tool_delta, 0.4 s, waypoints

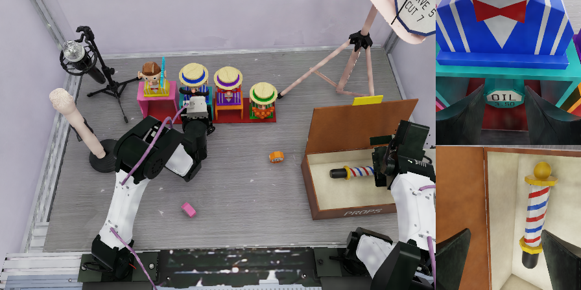R 399 847 426, 34 77 53, 12 53 -84, 77. L -100 921 643, -4 8 100, 100 0 4, 40. Camera 957, -3 87 49, 100 4 0

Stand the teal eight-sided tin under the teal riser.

R500500500500500500501 L496500500500499500519
